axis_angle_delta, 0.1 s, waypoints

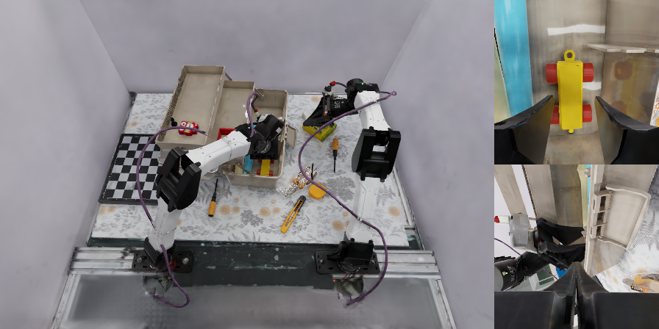R 455 -191 172, 14 90 -42, -6 -41 -91, 0. L 366 -45 86, 52 -18 -84, -10 -98 14, 48. Camera -190 -3 947, 52 3 -86, 1 -100 -2

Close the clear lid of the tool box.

right position: 0.0 0.0 0.0; rotation: 0.87 -0.48 0.16 0.3
left position: -0.8 0.9 5.8; rotation: 0.95 -0.09 -0.30 6.1; gripper: 4.8
